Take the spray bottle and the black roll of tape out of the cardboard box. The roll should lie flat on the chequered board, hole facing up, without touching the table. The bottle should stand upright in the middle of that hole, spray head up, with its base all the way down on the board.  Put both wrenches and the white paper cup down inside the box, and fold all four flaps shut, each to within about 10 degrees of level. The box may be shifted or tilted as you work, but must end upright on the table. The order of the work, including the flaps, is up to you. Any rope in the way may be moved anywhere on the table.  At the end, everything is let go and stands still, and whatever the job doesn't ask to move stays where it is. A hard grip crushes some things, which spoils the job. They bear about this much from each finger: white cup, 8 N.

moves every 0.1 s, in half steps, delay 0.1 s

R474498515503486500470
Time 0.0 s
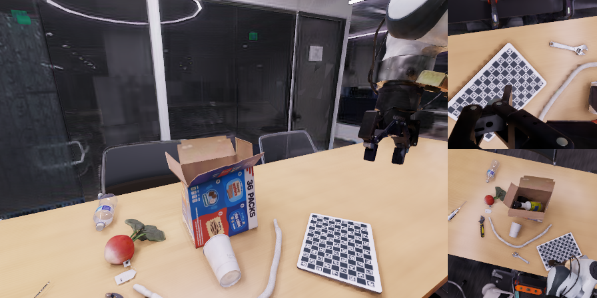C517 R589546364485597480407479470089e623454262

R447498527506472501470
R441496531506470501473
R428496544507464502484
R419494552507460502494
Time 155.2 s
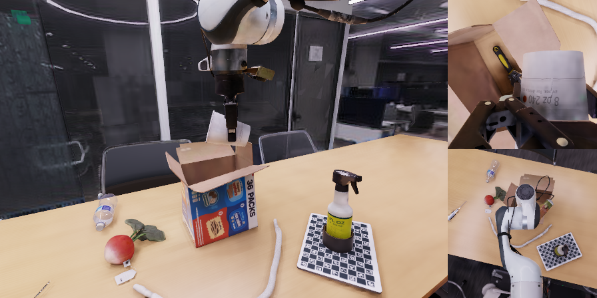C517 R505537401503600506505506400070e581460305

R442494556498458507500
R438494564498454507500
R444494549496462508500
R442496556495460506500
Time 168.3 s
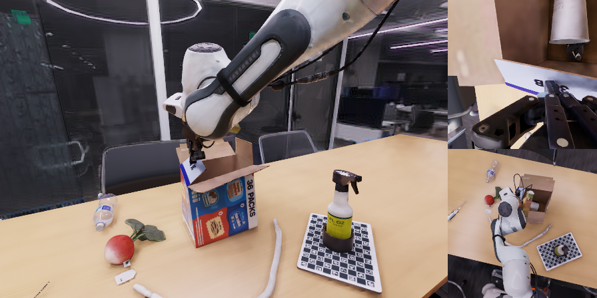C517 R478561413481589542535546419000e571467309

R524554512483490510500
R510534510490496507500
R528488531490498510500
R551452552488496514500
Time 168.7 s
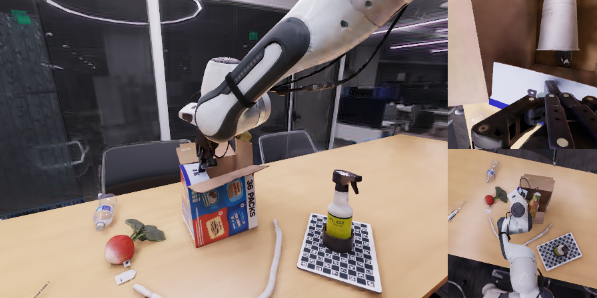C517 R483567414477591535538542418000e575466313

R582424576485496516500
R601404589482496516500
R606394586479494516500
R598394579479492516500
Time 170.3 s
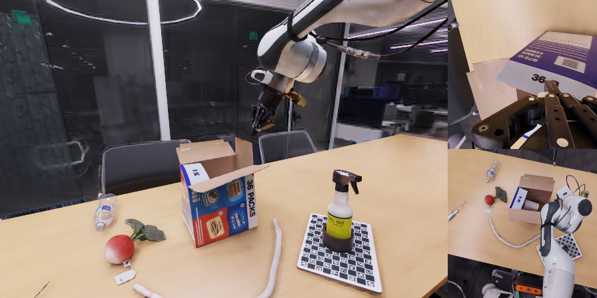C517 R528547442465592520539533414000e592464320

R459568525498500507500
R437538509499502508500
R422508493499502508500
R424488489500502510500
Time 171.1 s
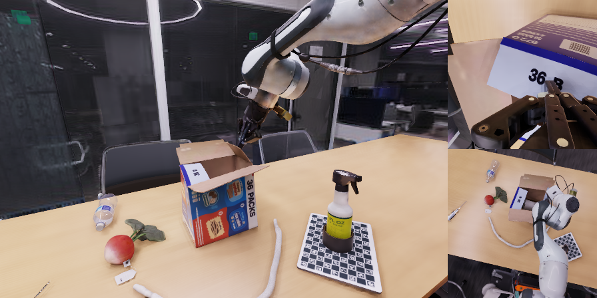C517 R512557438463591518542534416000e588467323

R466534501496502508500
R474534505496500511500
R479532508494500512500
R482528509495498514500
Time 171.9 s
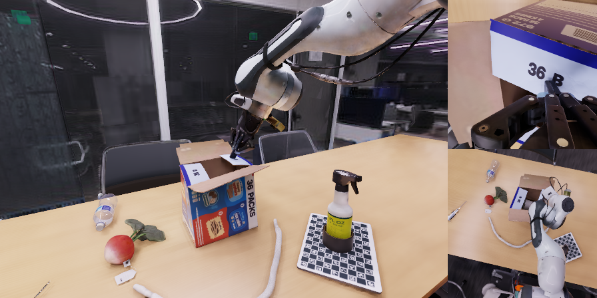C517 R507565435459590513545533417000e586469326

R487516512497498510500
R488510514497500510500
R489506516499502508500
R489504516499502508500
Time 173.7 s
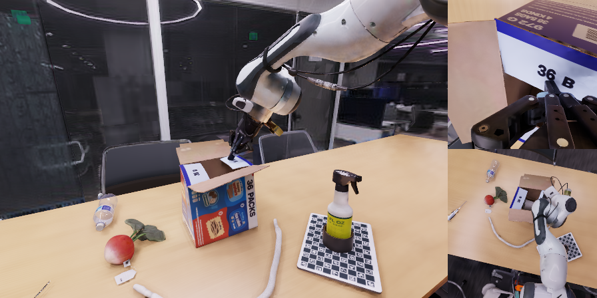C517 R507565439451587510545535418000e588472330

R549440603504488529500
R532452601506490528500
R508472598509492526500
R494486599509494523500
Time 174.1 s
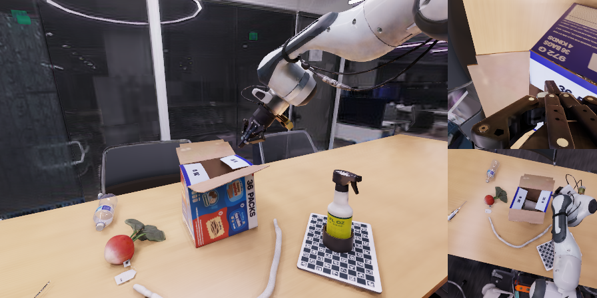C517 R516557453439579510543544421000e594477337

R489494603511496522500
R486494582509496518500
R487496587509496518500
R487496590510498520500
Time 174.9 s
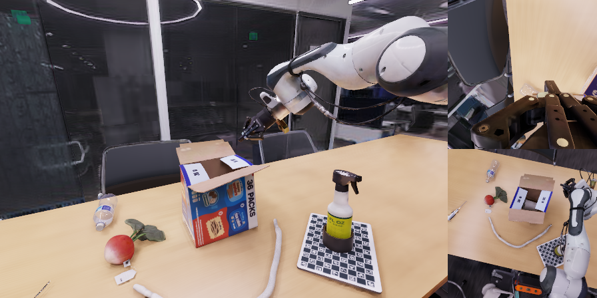C517 R515560476427566515536557426000e595497352

R424542522509506506500
R415538516510506503500
R427486499503506498500
R444438485498504494500
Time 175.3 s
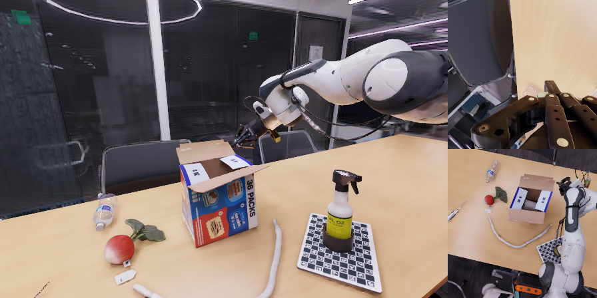C517 R505568477425564517534560427000e591503354

R473402467490504483500
R501388452483504473500
R517406425475502463500
R524426408473500457500
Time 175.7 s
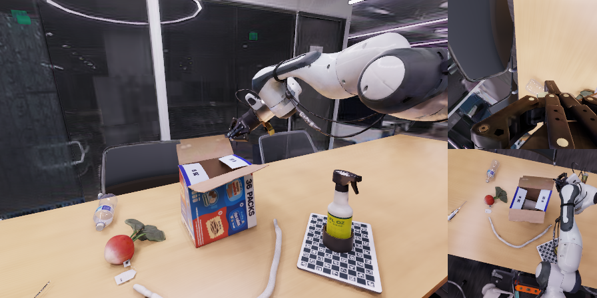C517 R502555472428569513538553424000e588501352

R521454414476502461500
R524486408482504459500
R529508401485504456500
R531518405487504460500
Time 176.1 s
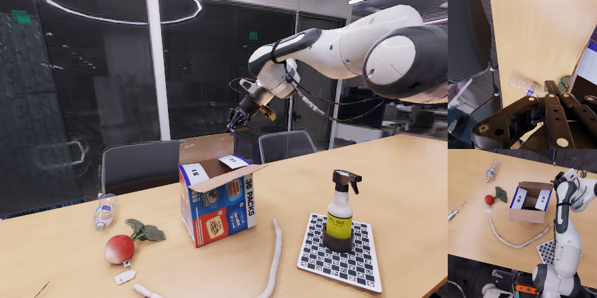C517 R502550462439579504546540421000e587493347

R531524397493506460500
R531528395501510462500
R532528402507512465500
R525534409515514469500
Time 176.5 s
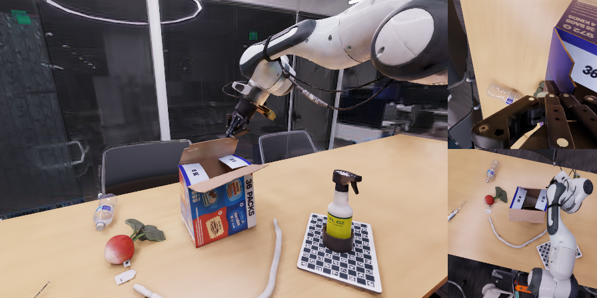C517 R502555451451587502551531420000e585485341

R524538418518514474500
R524538428519514478500
R527528443514512482500
R527520453514512485500
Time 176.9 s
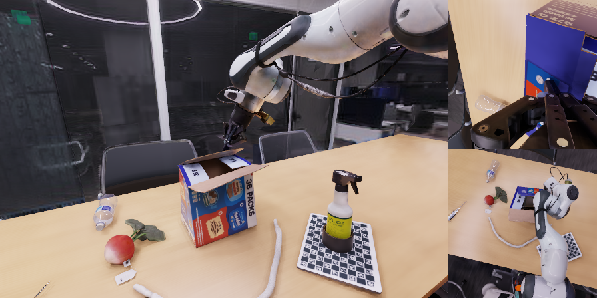C517 R501562442458590510551532420000e583477333

R525514464515510486500
R523510471514510489500
R520508473513510490500
R518504474513510490500
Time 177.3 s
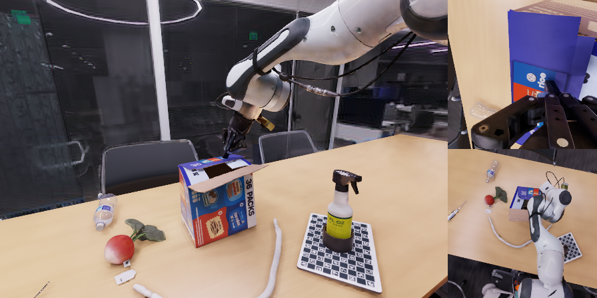C517 R501566439461591514551534421000e583474330

R518502477513508490500
R515500476511508492500
R514504475510508490500
R515504476508508491500
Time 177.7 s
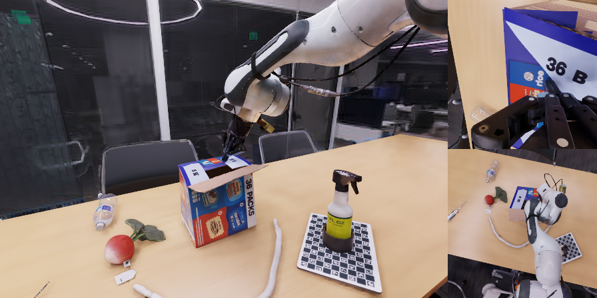C517 R501567438462591519550537421000e582473329

R515504476506506491500
R516504478504506492500
R516504478502506493500
R516504478502506493500
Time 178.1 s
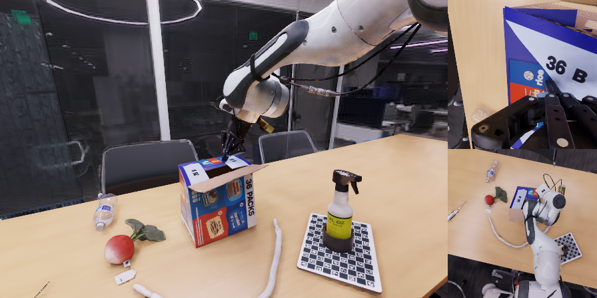C517 R500567438463591520550537422000e582472328

R516504478502506493500
R516504478501504494500
R516504481
R515504486
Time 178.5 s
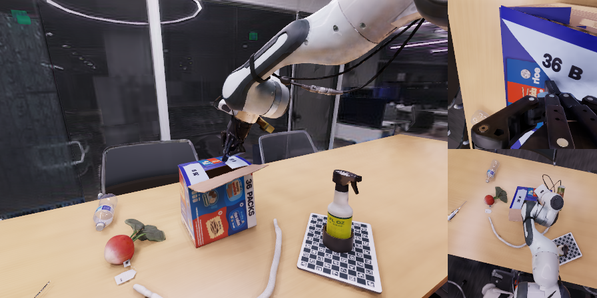C517 R501567436465591522549538421000e582471326

R512506493
R510506497
R507506500
R506506501
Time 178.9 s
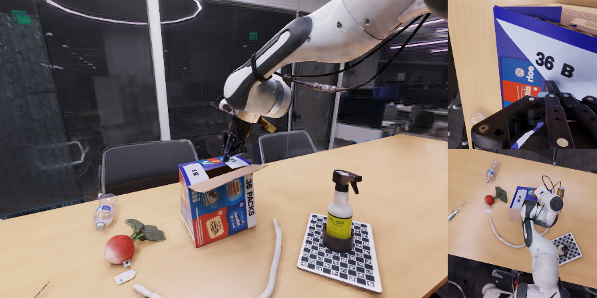C517 R502567435466591522549537421000e582470325

R506506501
R506506501
R505494474502500496500
R505480449506500495500
R503468423508500494500
R500468430506500498500
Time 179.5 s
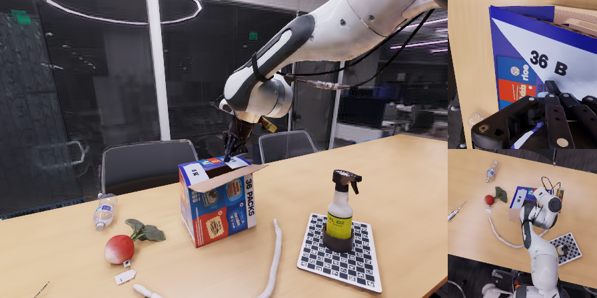C517 R503566431468592524550537422000e583468321

R498458424509500498500
R499448428512500499500
R500440423513500498500
R496448441510500500500
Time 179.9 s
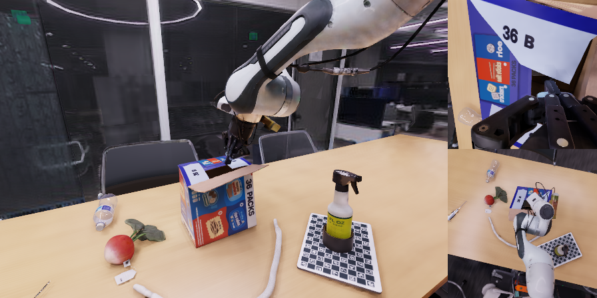C517 R504563419471592526551538423000e586462313

R502454436511502502500
R511460434511502502500
R516466428514502502500
R522472419512502503500
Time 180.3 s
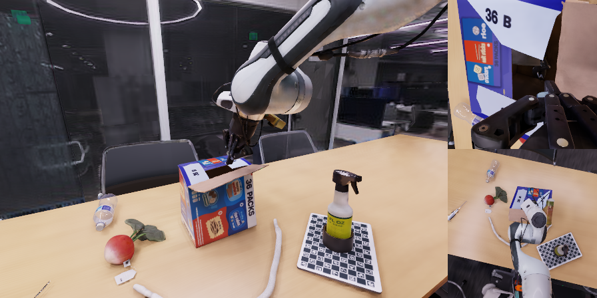C517 R506560409473591530551540424000e591457304

R527476415514502505500
R533480413514502505500
R525478439511502504500
R525480439511502504500
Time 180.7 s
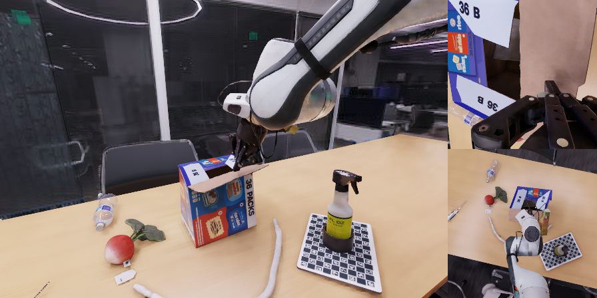C517 R511561395474590534550543425000e597453295

R522480439514502505500
R523482433514502505500
R512504446514502505500
R506522468512502506500
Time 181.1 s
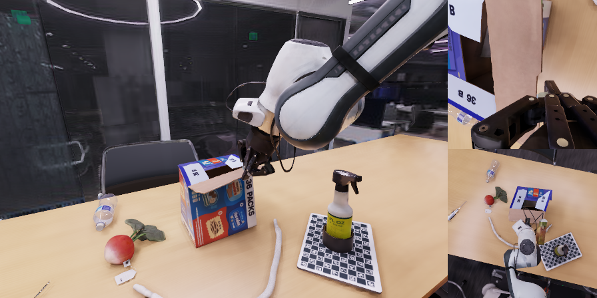C517 R516564383474589538550546427000e602452289

R489540508509502506500
R473554540506500505500
R465540553505500504500
R452494566500500503500
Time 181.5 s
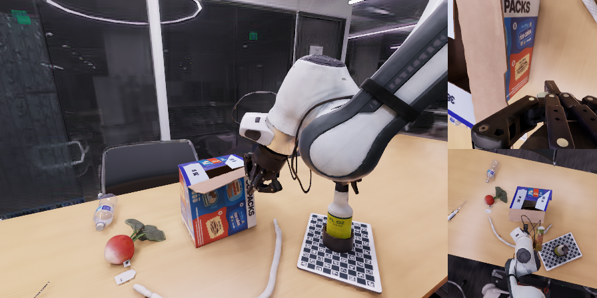C517 R518571381474588540550548428000e602452289

R440448574498500501500
R429400582494500499500
R425378583491498494500
R420380590484498492500
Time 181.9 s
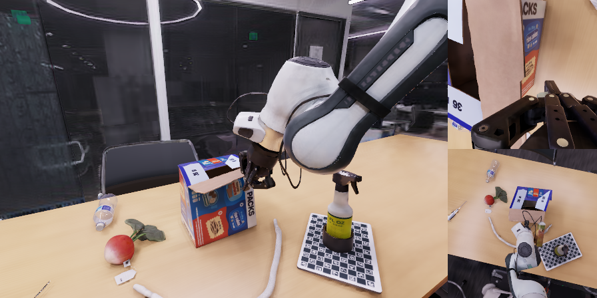C517 R514566388476589538549545425000e599452292

R413388594480496490500
R406416602480496490500
R400446610480496493500
R405474600481496494500
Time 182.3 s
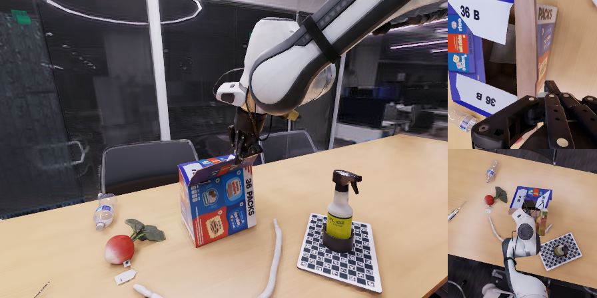C517 R508551398483593532551536422000e596454296

R406502602480494497500
R408514604480494497500
R416514592484494499500
R424524586486496501500
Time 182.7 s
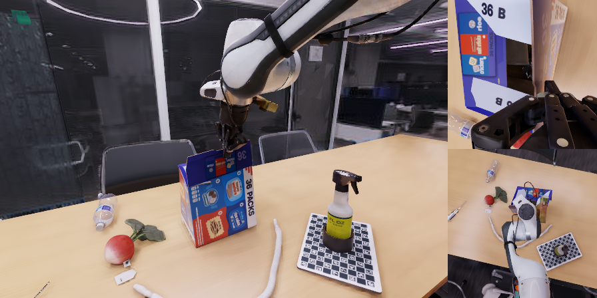C517 R501554408488596525553527420000e588459307

R432530576487496502500
R440532567490496503500
R446522555491496504500
R455520546491496504500
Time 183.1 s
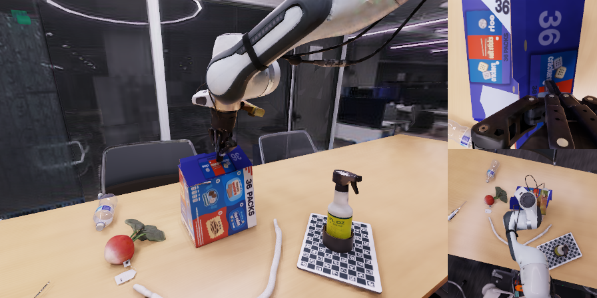C517 R496561416491597521553523418000e581465316

R459514538492494503500
R463510535494494505500
R465508531494494505500
R469508528494496505500
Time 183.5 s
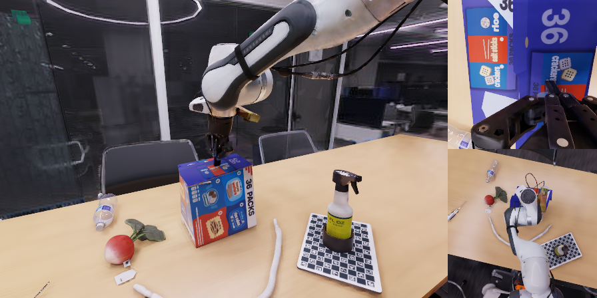C517 R495565418491598520554521418000e579468320

R470506527494496505500
R470506527494496505500
R470506527494496505500
R471500524495496506500
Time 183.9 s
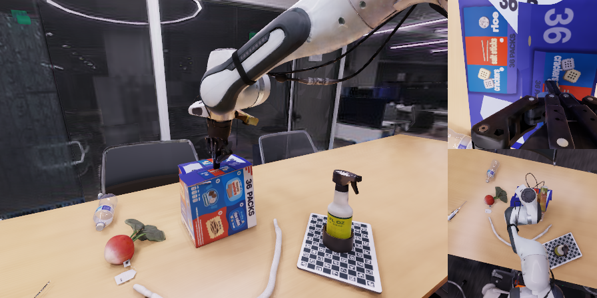C517 R494567418492598519554520418000e578470321

R471498524495496506500
R472496523495496506500
R474496522495496506500
R474496522495496506500
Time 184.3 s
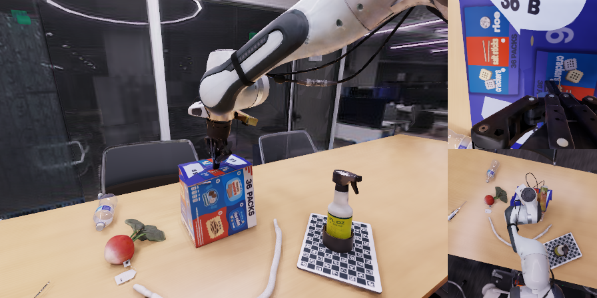C517 R494567419492598519553520418000e578470322

R473496520495496506500
R474496519496496508500
R474496519498496507500
R478496517499498506500
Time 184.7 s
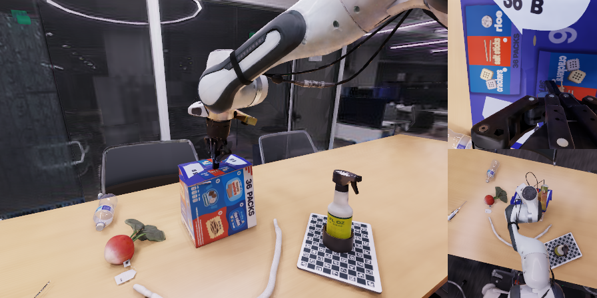C517 R493567420491598517555519418000e577471323

R481496514
R483496510
R486496508
R491496504
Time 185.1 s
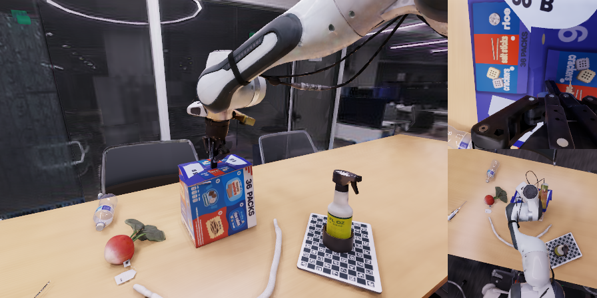C517 R491567421490598517555520419000e576473324

R496494501
R499494498
R500494497
R502494496
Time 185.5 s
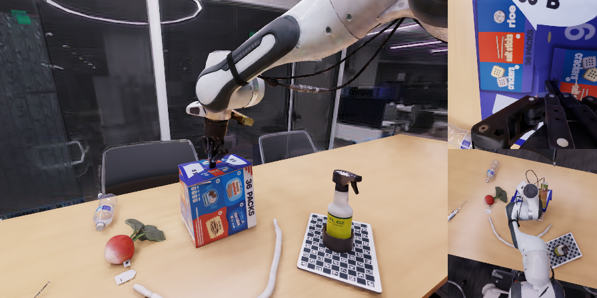C517 R491567422489598517555520419000e576473325

R502494496
R504450489501500502540
R510406483501500502540
R531378452506500505540
R556362421512500506540
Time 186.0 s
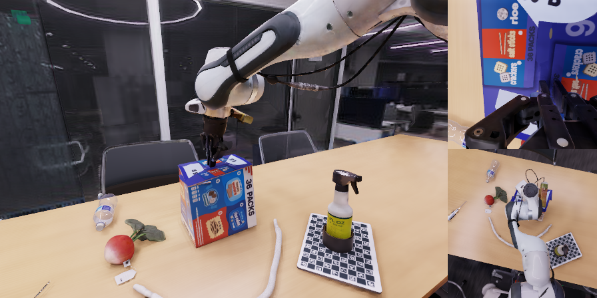C517 R489561421488598517554521419023e578471322

R558394424511500504540
R576406401511500504540
R583412391513502508540
R572438412512502506537
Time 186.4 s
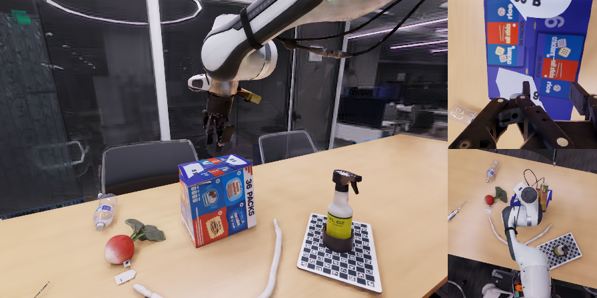C517 R494546412485597521554526420061e585462312

R559458436511502504528
R543480461507502502518
R530494480505504504509
R520500490505504504500
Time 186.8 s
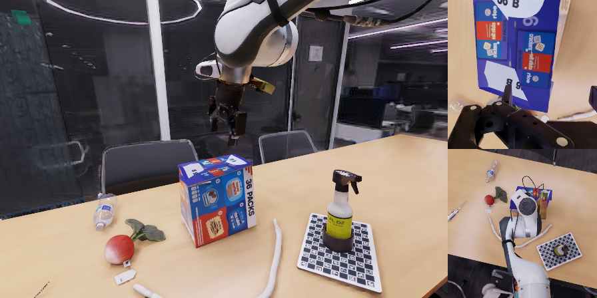C517 R500541404484596523555528421089e591457303

R516498495505504504500
R515494494
R513492490
R507492492
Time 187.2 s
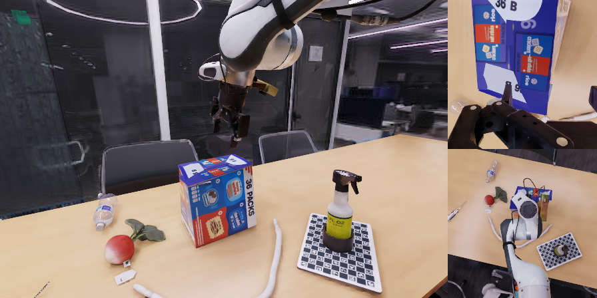C517 R501541404483595525554530421089e592456302

R504496495
hold
R497502502
R495504504
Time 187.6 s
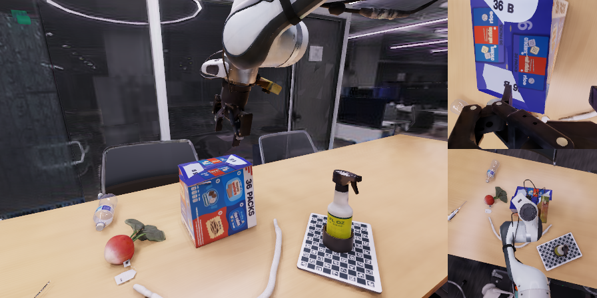C517 R502540403483595526553531421089e593455300

R495502504
R495502504
R495502504
R495502504
R496502505
R496502505
R496502505
R496500505
R496498505
R496498505
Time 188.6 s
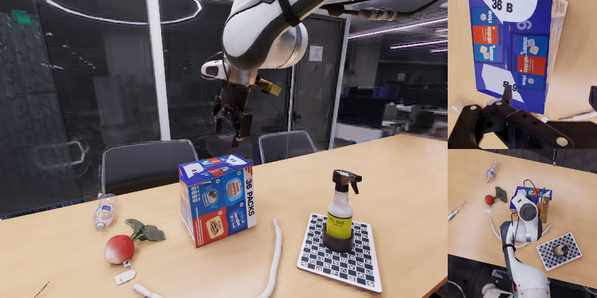C517 R502541403483595525553530421089e593455300

R498498504
hold
hold
hold
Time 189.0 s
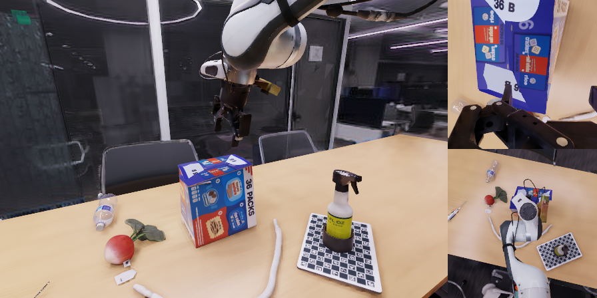C517 R501540404483595525553531421089e593455301

hold
hold
hold
hold
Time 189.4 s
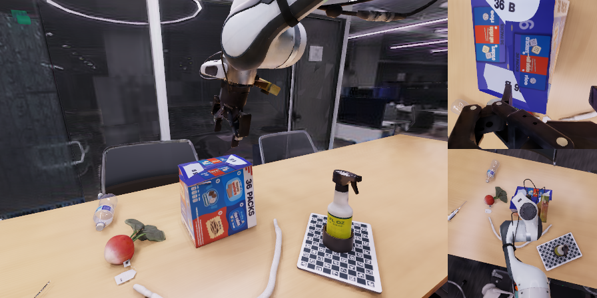C517 R501540404483595525553531421089e593455301

hold
hold
hold
hold
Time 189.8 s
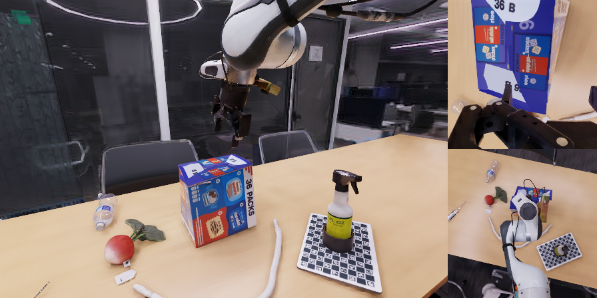C517 R502540404483595526553531421089e593455301

hold
hold
hold
hold
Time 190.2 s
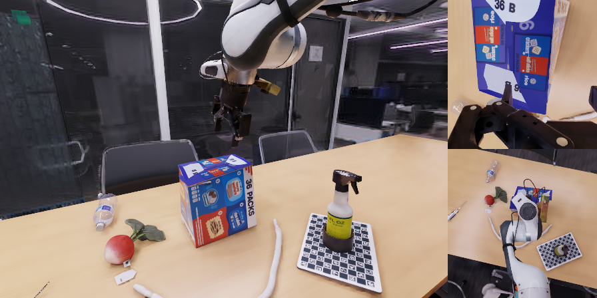C517 R502540404483595526553531421089e593455301

done
